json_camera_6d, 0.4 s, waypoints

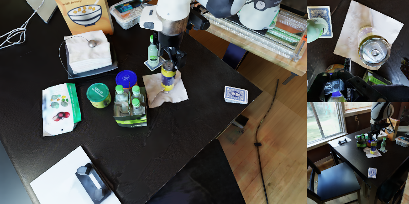R 51 -142 706, 0 46 89, 59 72 -37, 80. Camera 731, 0 -46 -89
{"arm": {"position": [0.051, -0.142, 0.706], "rotation": [0.807, -0.522, 0.276, 0.590, 0.716, -0.372], "gripper": 0.080}}

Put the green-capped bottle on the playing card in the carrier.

{"arm": {"position": [0.004, -0.287, 0.702], "rotation": [0.933, -0.322, 0.160, 0.359, 0.827, -0.433], "gripper": 0.050}}
